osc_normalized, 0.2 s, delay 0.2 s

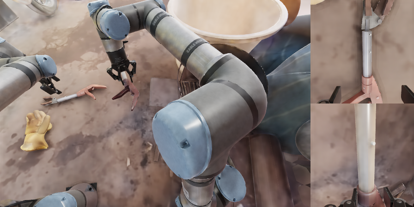R 494 46 213, -32 -18 -93, 19 -97 12, 42. L 559 421 125, 6 -21 -98, 97 25 0, 88. Camera 77 0 752, 45 -12 -88, -15 -99 6

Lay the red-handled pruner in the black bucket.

[-0.162, -0.154, 0.250, -0.015, 0.014, -0.113, 0.95, 0.000, 0.000, 0.000, 0.000, 0.000, 0.000, -0.99]
